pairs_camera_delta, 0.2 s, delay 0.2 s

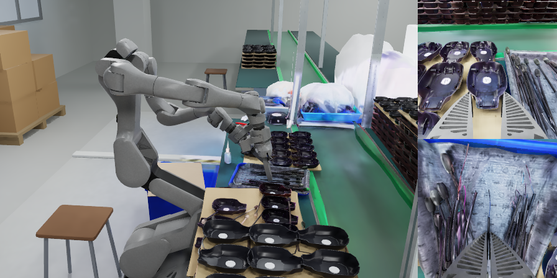R 273 173 1888, 24 93 29, 16 -33 93, 3. L 294 110 2041, 75 65 8, -18 33 -93, 64. Camera 829, 0 -94 -34

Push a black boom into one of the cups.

R: position x=-2 y=-9 z=-2 rotation rx=+0.2 ry=+0.0 rz=+0.4 grip=-3 | L: position x=-1 y=-11 z=-1 rotation rx=+0.6 ry=+0.0 rz=+0.0 grip=-40
